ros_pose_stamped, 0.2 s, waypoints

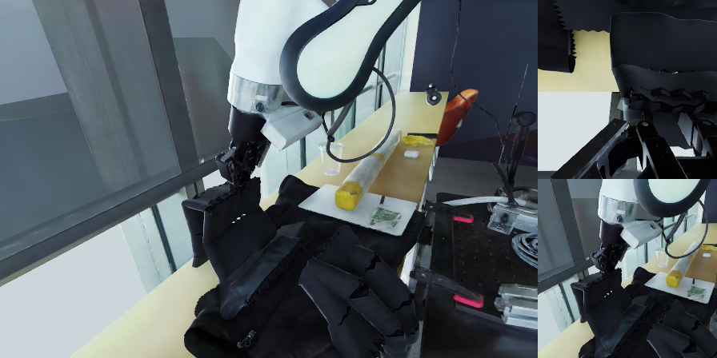R 677 227 221, 34 0 -94, -4 100 -1, 31. Camera 341 578 444, 54 -73 -41, -82 -56 -9
pose: {position: {x: 0.6772, y: 0.2269, z: 0.2207}, orientation: {x: -0.020, y: 0.985, z: -0.001, w: 0.173}}
gripper: {position: 0.0307}

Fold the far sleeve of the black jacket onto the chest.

pose: {position: {x: 0.6240, y: 0.2268, z: 0.2227}, orientation: {x: -0.007, y: 0.987, z: 0.003, w: 0.160}}
gripper: {position: 0.0000}
